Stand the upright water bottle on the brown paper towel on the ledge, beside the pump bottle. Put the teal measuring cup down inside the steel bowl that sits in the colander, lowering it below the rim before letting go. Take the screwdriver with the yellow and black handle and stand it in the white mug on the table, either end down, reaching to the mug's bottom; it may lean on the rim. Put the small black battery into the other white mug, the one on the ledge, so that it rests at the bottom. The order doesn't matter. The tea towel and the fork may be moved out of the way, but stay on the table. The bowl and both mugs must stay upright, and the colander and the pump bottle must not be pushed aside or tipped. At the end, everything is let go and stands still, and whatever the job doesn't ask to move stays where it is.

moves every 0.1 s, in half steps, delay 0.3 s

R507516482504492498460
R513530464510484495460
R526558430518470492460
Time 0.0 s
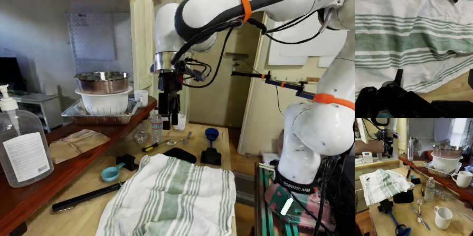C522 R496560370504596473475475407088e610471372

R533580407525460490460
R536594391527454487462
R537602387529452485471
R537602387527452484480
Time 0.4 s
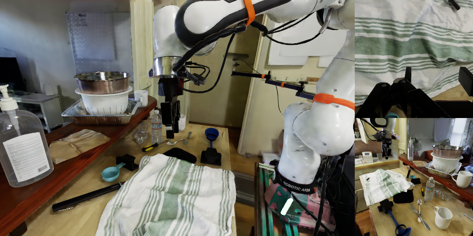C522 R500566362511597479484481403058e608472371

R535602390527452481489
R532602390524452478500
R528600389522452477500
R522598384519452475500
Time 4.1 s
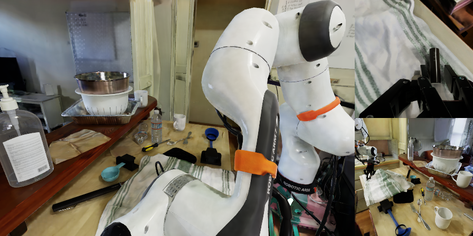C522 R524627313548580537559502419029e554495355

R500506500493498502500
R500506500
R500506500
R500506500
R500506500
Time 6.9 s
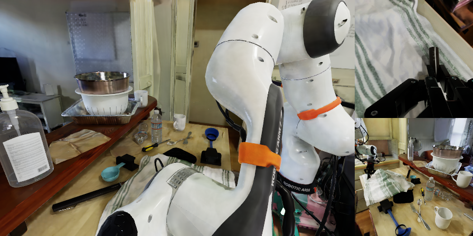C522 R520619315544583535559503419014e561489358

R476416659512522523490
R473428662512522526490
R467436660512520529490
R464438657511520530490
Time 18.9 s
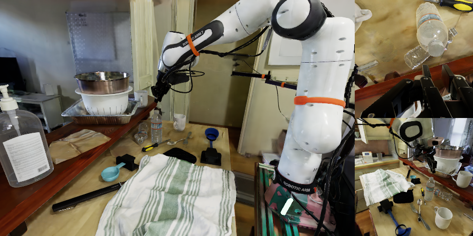C522 R477571473475595520440501420023e584477392

R504502480503496505500
R503498481503496505500
R503498481502496504500
R506498481
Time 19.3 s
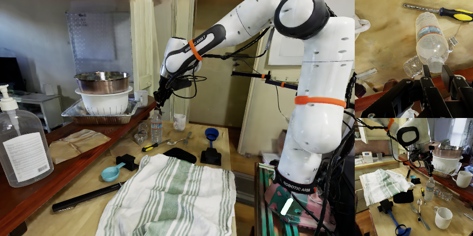C522 R478575472475595519440501420023e585477391

R506498484
R504498490
R503498497
hold
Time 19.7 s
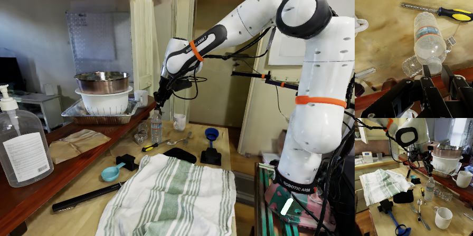C522 R478575469474594520440500420023e586476390

hold
R499502504
R499502504
R499502504
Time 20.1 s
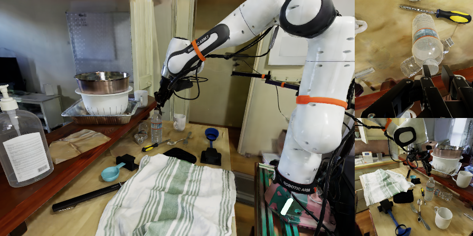C522 R479574469473594520441500419023e587476390

R499502504
R499502504
R497502503
R497502503
R496502502
R496502502
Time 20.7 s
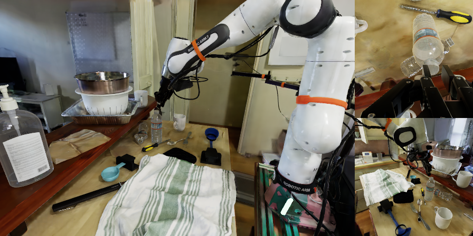C522 R479574469473594520441500419023e587476390

R496502502
R496502502
R496500502
R496498502
R496498502
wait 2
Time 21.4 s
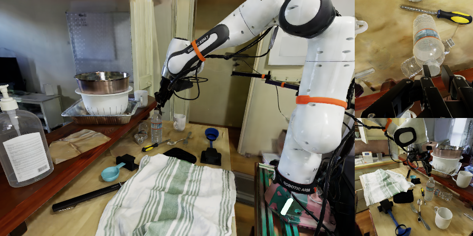C522 R479575469473594520441500419023e587476390

hold
hold
hold
R501500498500500500540
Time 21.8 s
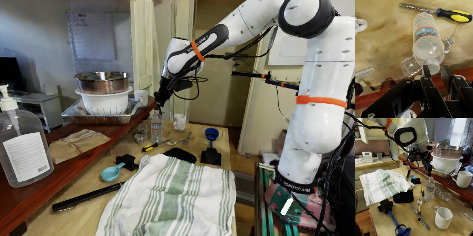C522 R479574469473594520441500419023e586476390

R501500498500500500540
R501500498500500500540
R501500498500500500540
R501500498500500500540
R501500498500500500537
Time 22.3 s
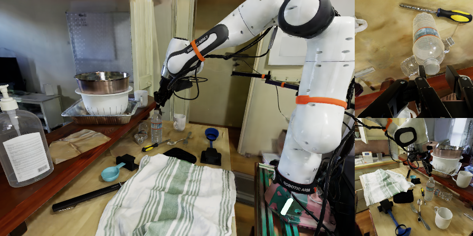C522 R479574469473594520441500419047e586476390

R501500498500500500528
R501500498500500500520
R501500498500500500511
hold
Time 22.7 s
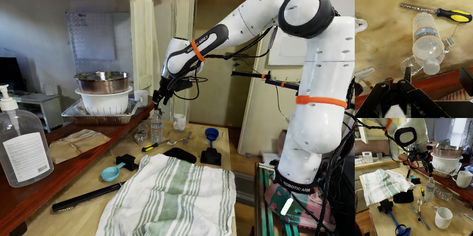C522 R479574469473594520441500419081e586476390

hold
hold
hold
hold
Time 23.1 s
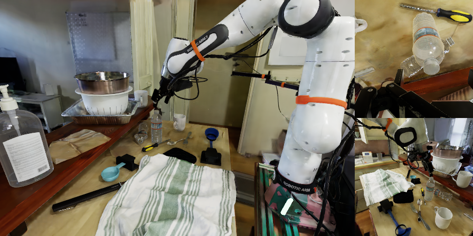C522 R478574469473594520441500419088e586476390

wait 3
R493524505506500508500
R484548510514500517500
R477580514516500522500
R474602515514500520500
R474604515509500514500
R474598517506500508500
R476576519
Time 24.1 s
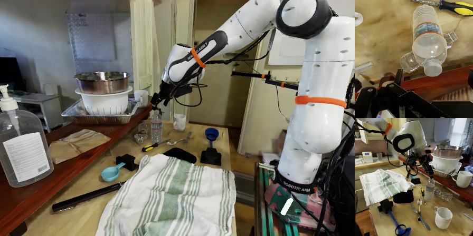C522 R476582471465590526441500419088e583477392

R477558517
R481532516
R482512511
R484500510
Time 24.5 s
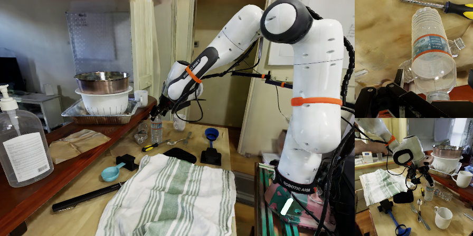C522 R474596472463589527441500420088e577481395

R485496508
R488496508
R489498506
R489500506
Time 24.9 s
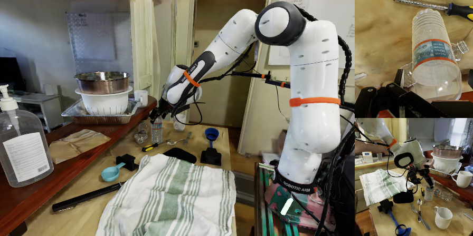C522 R473598473463589528441500420088e575482397

R493502505
R495502503
hold
hold
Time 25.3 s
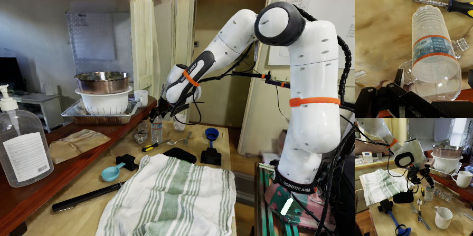C522 R472597473462588528441500419088e574482397

hold
hold
hold
R501500498500500500460
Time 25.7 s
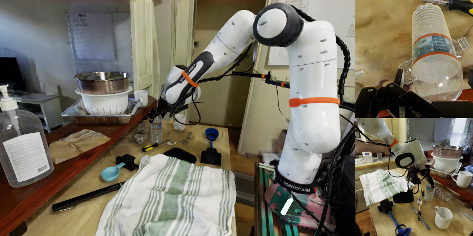C522 R472598474462588528441500419088e574483397

R501500498500500500460
R501500498500500500460
R501500498500500500460
R501500498500500500460
R501500498500500500460
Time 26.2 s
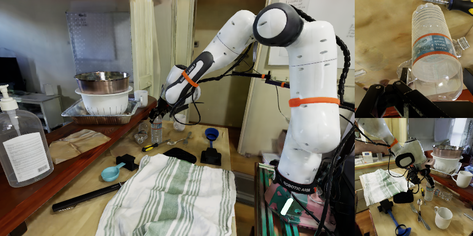C522 R472598474462588528441500419067e574483397

R501500498500500500460
R503500500500500500460
hold
hold
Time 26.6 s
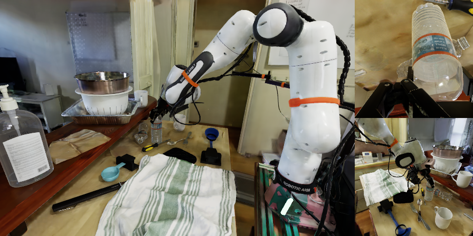C522 R472598474462588528441500419062e574482397

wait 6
R501472498
R501444498
R502396483
R502352467498498499490
R500340426500496497490
R499346388
R494364360500498497490
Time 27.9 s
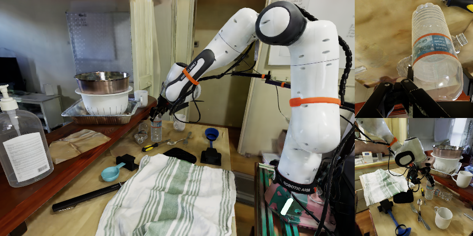C522 R471591473461588528442500419062e578480394

R494382349498498499490
R487390351498498499490
R479390360500498497490
R463386372500498497490
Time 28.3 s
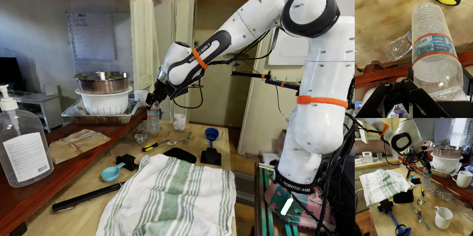C522 R468570456460588526446500416062e589475386

R448380383
R425382398501500498490
R406386407
R383408415503500497490
